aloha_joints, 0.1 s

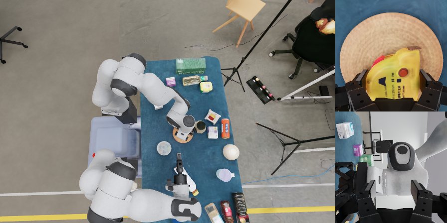R joints -13 17 -13 -134 70 74 71, 426 -182 248, 1 100 2, 1 -2 100, 51. L joints -14 26 -12 -127 12 152 39, 490 2 28, 0 0 -100, -87 49 0, 67. Camera 357 -209 1258, 2 29 -96, 100 -6 0
[-0.245, 0.459, -0.211, -2.210, 0.206, 2.647, 0.684, 0.79, -0.228, 0.288, -0.233, -2.346, 1.220, 1.289, 1.246, 0.60]

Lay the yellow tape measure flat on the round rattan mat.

[-0.249, 0.482, -0.204, -2.198, 0.212, 2.657, 0.679, 0.32, -0.227, 0.281, -0.235, -2.357, 1.220, 1.296, 1.250, 0.60]
